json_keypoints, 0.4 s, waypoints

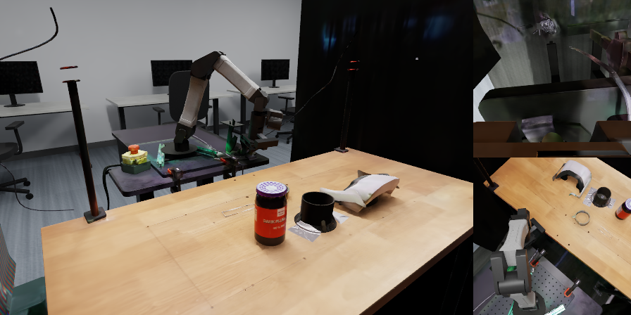R 134 239 14, -21 -1 -98, -6 -100 2, 23. Camera 1139 -394 400, -82 47 -33, 50 86 0
{"arm": {"points": [159.8, 239.4, 131.4, 135.3, 260.1, 13.9, 132.7, 217.4, 14.7]}}

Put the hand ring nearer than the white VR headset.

{"arm": {"points": [255.8, 247.5, 196.5, 232.8, 260.8, 79.0, 229.3, 241.1, 79.2]}}
